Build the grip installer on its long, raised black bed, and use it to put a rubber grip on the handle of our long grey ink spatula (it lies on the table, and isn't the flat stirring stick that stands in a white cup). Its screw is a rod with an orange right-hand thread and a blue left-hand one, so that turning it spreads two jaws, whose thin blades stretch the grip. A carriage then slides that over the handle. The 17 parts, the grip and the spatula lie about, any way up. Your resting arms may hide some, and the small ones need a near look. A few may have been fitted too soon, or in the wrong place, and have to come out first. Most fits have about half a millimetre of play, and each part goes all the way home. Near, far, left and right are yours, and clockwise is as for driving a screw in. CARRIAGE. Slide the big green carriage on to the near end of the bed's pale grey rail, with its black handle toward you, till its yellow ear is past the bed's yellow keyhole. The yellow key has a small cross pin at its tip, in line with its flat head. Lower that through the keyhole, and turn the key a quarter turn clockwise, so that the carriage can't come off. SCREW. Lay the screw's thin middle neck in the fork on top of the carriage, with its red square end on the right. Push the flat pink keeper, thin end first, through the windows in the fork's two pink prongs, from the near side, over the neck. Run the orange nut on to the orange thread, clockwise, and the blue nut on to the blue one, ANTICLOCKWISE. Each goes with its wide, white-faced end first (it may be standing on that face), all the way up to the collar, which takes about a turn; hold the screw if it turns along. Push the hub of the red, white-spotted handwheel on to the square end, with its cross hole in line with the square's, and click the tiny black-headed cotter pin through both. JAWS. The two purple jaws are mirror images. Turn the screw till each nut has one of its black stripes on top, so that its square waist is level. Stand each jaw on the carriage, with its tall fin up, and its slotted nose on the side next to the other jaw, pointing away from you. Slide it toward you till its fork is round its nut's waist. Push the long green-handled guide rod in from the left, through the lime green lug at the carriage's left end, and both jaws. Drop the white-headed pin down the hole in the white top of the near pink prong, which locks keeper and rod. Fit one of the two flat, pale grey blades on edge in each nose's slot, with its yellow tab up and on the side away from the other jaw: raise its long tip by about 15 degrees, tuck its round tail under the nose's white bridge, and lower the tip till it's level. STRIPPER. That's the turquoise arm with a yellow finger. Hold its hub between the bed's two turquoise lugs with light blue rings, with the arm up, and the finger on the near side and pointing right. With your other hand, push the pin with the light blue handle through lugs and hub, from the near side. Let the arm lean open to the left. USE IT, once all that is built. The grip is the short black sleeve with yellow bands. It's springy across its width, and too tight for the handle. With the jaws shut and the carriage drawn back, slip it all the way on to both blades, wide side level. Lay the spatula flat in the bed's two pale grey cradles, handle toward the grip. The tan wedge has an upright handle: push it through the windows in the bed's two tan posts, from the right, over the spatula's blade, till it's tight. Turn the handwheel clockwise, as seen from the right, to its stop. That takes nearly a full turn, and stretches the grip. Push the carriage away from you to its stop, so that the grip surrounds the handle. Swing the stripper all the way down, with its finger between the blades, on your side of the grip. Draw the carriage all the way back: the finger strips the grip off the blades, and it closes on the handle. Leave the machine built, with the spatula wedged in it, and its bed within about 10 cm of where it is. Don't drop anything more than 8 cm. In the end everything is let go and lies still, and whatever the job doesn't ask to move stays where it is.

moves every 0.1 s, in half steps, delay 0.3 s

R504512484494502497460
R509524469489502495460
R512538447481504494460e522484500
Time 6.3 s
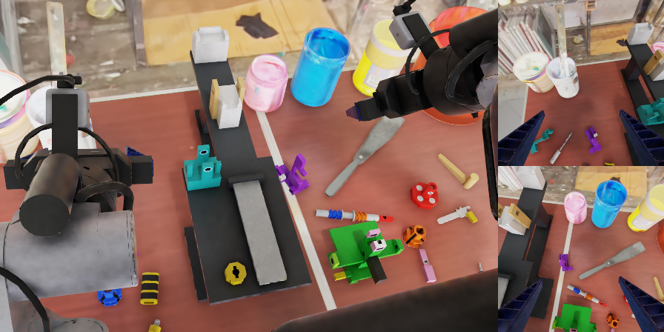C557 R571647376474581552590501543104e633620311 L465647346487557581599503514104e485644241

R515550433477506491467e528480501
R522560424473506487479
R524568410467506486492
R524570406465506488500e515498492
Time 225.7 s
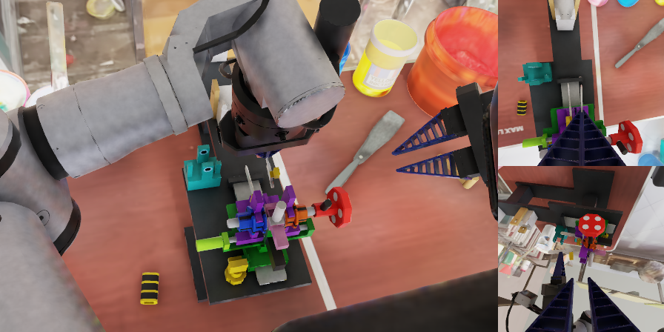C557 R565626334432573506520527406021e663549293 L527647348511594531597483518002e464591297

L498512504499498506499e511484507
L498504502e500484504
L496498504
hold
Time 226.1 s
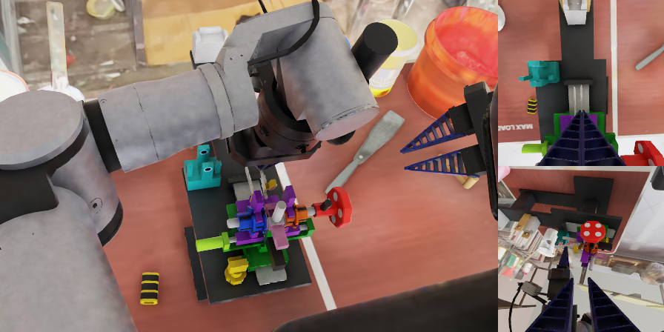C557 R568627335433574507519526405021e663548292 L527657349494596527598500522002e473592301

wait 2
L498508498498498500499
L501514494
L501516494
L502512496
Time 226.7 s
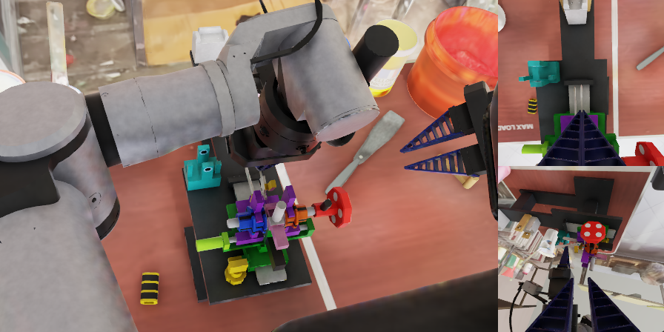C557 R568627336433574508518526405021e663548292 L526657349494596527597500522002e473590302

L502510498e500488502
L502512498e500486502
L498508500
L500508498
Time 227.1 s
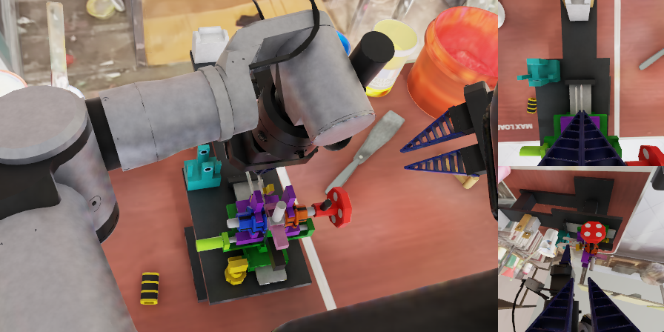C557 R568627336433574508518527405021e663548292 L526659348493596526597500523002e473591302

L500510500
L500510500
L503508492
L503504488
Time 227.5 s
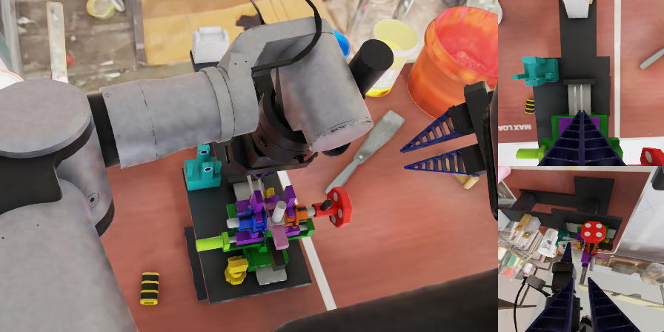C557 R568627336433574508518527405021e663548292 L526661348494596526597500523002e473589302

L504502486
L501502488e498490502
L501508492488500497499e506490505
L500510498478500496499
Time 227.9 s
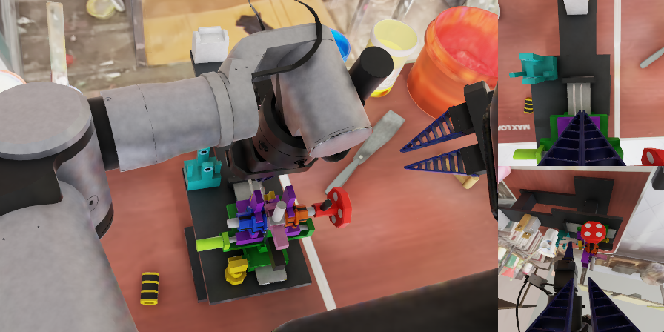C557 R568627336433574508518527405021e663548292 L527662347494596527597500523002e473590302

L500510504474498495499
L500510504472498495499
L498510504473498493499
L497510506475498493499
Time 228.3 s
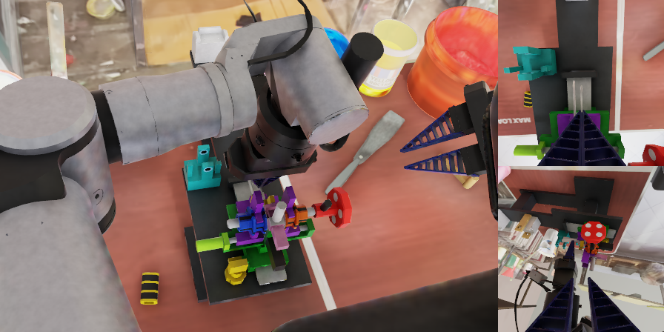C557 R568627336433574508518527405021e663548292 L527664345496599516597500522002e475589302

L498506504484498496499
hold
hold
hold
